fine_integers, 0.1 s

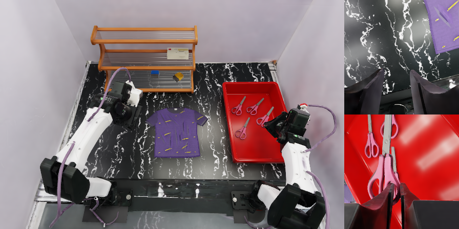R 299 -375 130, 75 -13 -65, -52 -72 -46, 10. L 263 224 170, 36 -14 -92, -30 -95 3, 38. Camera -142 32 947, 51 2 -86, 2 -100 -1
29862,-37524,13048,-24671,10714,-12032,990,26336,22450,17003,29665,-4517,5834,3796

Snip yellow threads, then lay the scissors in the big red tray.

30257,-38827,8013,-24829,10270,-11807,0,26210,23087,17391,29766,-4620,6320,3860
